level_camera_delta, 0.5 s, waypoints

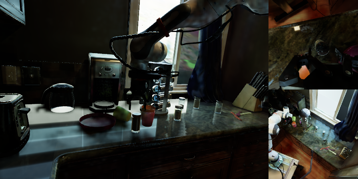R 32 234 705, 3 98 -18, -99 0 -15, 68. Camera 349, 1 19 98, 100 -7 0

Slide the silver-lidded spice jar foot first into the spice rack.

R499542498500500500501
